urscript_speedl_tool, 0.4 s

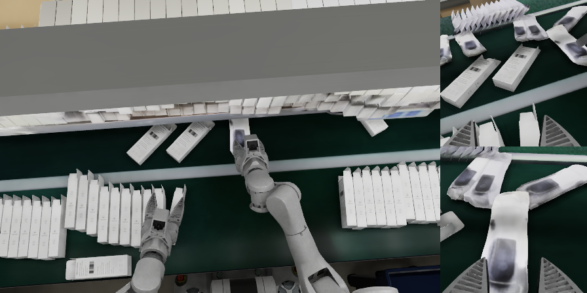R 69 1259 480, -7 71 70, 99 -1 11, 60. L -183 1198 267, 3 62 78, 98 13 -14, 79. Camera 1313, -1 94 35, 100 2 0

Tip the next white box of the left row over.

speedl(in_tool([0.006, -0.022, 0.023, -0.08, 0.00, 0.08]), a=5) # right
rq_move(123) # right
speedl(in_tool([-0.045, -0.032, -0.026, -0.01, -0.01, 0.04]), a=5) # left
rq_move(84) # left
